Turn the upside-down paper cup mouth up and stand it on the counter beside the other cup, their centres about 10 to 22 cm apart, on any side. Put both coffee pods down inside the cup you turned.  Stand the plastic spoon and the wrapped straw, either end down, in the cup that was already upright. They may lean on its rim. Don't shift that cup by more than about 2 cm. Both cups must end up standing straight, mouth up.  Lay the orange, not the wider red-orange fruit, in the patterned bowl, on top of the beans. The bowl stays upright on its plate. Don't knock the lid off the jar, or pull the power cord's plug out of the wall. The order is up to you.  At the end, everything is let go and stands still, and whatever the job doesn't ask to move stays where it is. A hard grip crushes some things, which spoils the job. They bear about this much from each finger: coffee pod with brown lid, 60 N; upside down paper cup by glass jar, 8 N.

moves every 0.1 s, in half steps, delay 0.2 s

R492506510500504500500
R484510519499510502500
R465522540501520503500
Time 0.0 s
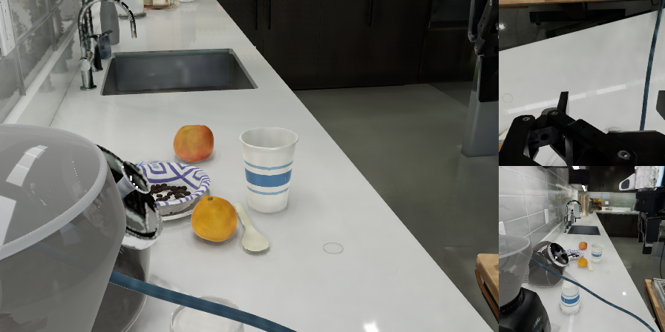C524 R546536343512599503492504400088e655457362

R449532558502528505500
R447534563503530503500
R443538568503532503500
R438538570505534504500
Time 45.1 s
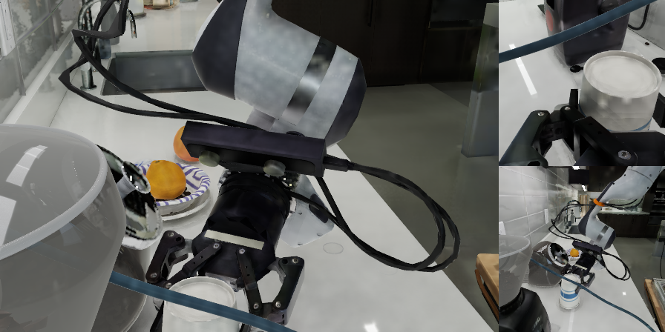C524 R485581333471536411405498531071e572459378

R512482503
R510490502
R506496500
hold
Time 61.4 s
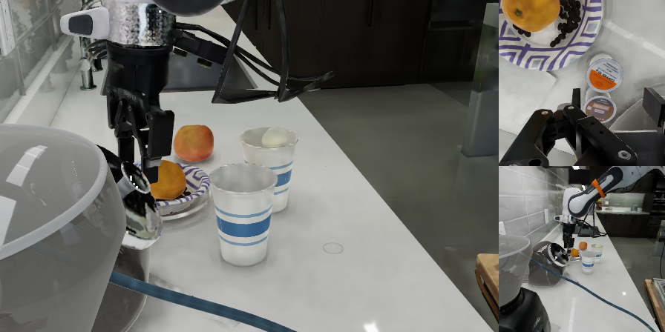C524 R460577411492600496558502419066e572462389

hold
hold
hold
hold
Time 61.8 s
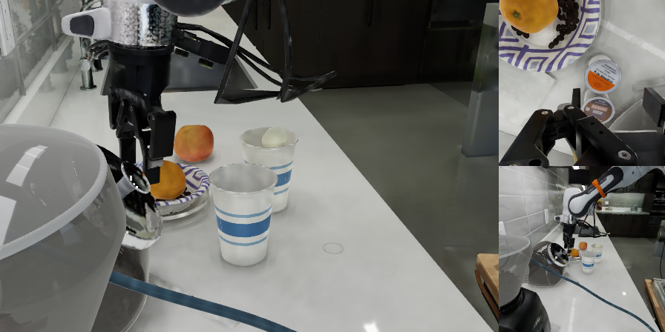C524 R460577411492600497559502419066e572462389

R497510501500496500500
R496522500501490498500
R493546502502480494500
R489570500504470491500
R486580499502472490500
R479580498501478492500
R474568501500486496500
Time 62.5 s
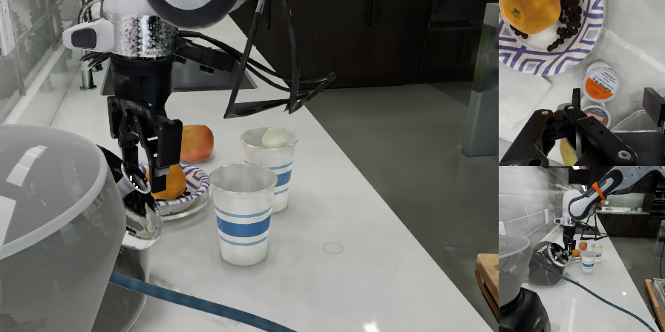C524 R462584410497600499569501427066e569465390

R471556502498492499500
R471538504
R471524504
R470514505
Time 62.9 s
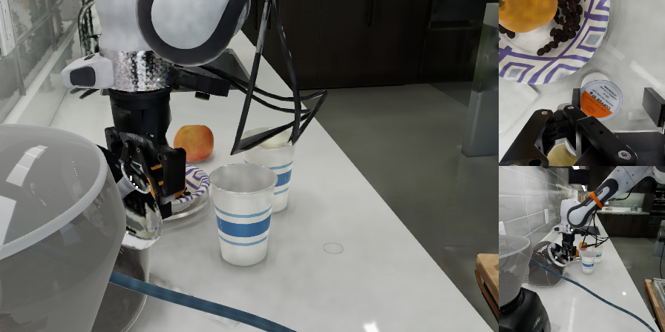C524 R462591410500600498572499430066e566468392

R473512504
R473512502
R478512502
R484512502499500502460
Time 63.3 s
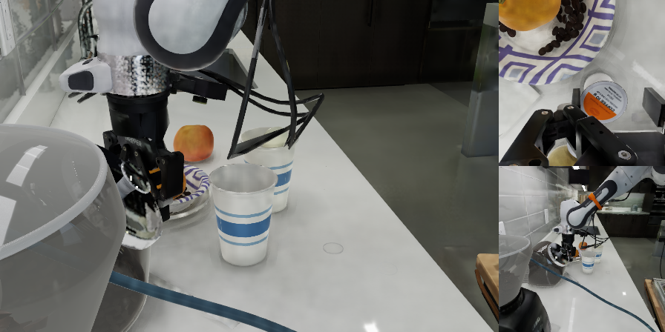C524 R460592410499600498572500430066e565469393

R491508501499500502460
R496502500499500502460
R500498500500500500460
R504484500500500500460
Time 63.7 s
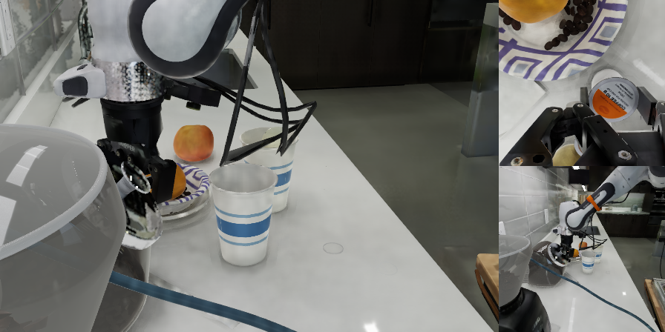C524 R458593411498600498572500431049e563471394

R507470498500500500460
R519434495499504502460
R532402491499510502490
R562374479496524505490
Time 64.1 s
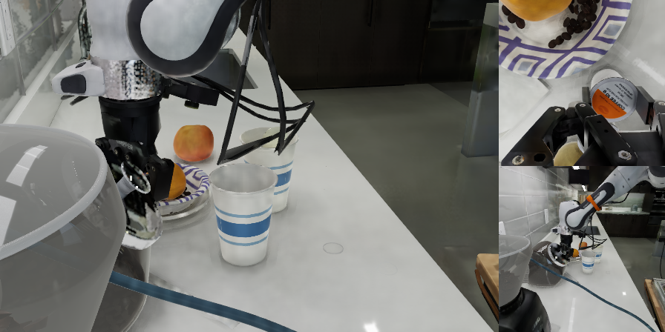C524 R457590411496600498572502430049e566468392

R595360471495534507490
R596394473495530502490
R613398469497536503490
R621400466496544505490
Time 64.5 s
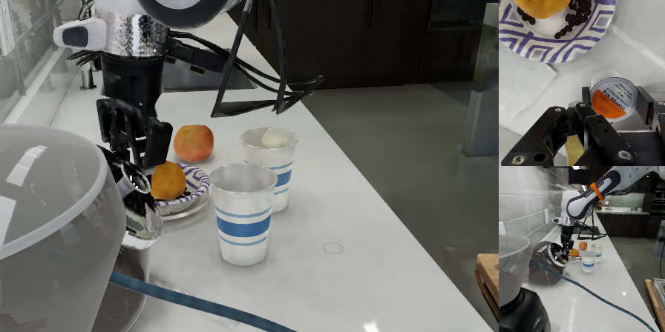C524 R461573410490599497564504423049e574460387

R628414464495544502490
R633426466498540499490
R628446471500534496490
R619474471502526490490
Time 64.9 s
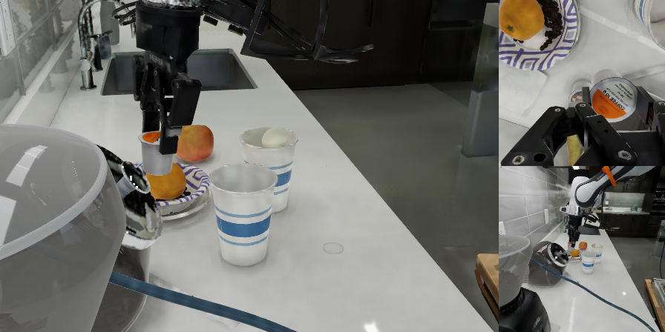C524 R473561407486599497550504413049e587452377

R607494473501520487490
R595506477500516485490
R583510481499514487490
R571508483499514487490
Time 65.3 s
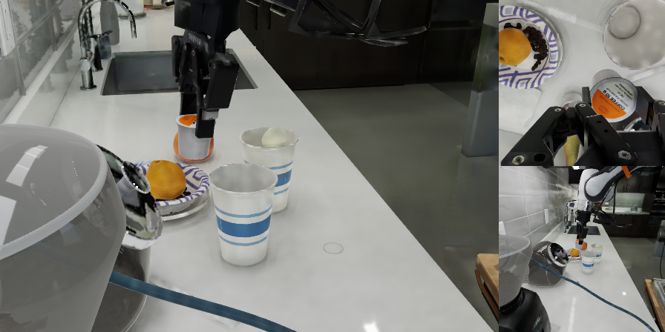C524 R483559404489599499545504411049e595448371

R563504486498512488490
R559502487498512488490
R556502488499512491490
R555502487499512491490
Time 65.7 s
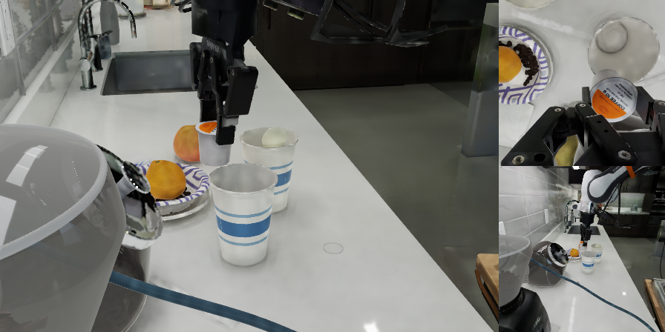C524 R488560403492600499543503410049e597447369

R555502487499512491490
R550500487499510491490
R543498489498510493490
R539496489498510493490
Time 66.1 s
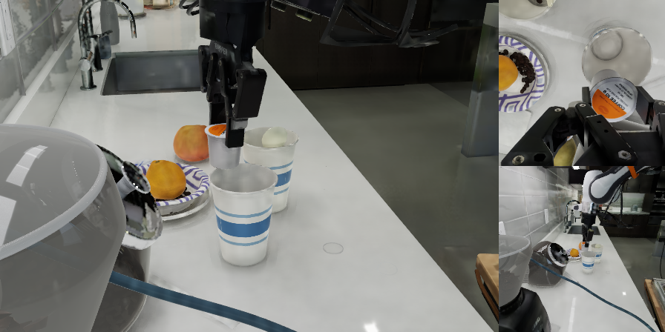C524 R490560403494600500542502409049e598447368

R536498490498510493490
R536498490498510493490
R534498490498508493490
R529496492500506496490
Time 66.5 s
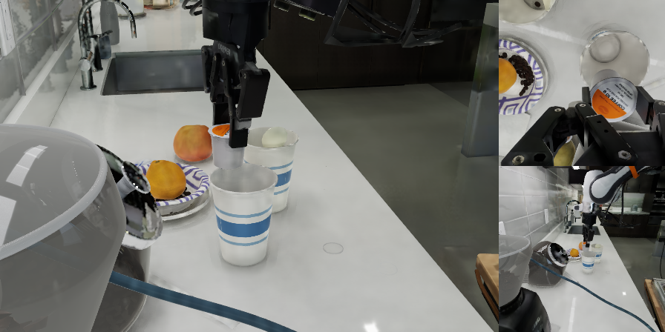C524 R492561403496600499541501409049e599447367

R519496495
R512498496
R504500500
hold
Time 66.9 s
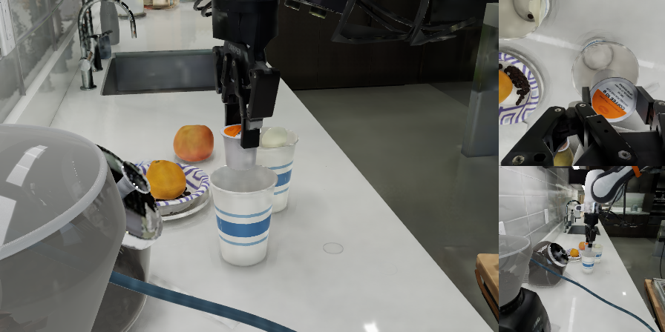C524 R495560402497600500539501408049e600447365

R496502500
R496502500
R496502500
R496502500
R496502500
R496502500
R496502500
R496502500
R496510500
R496520500
R496542500
R495562502
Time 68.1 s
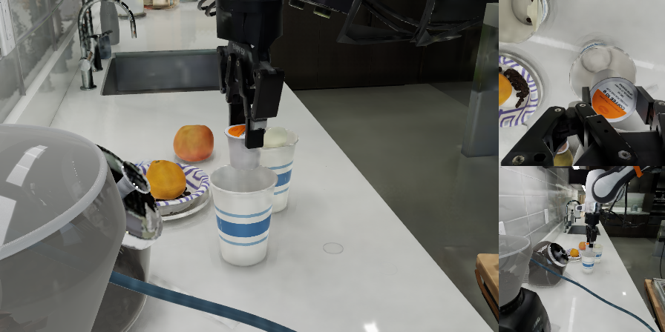C524 R496561401498600499539500408049e600447366

R492570503
R494570504
R495558507
R495544507
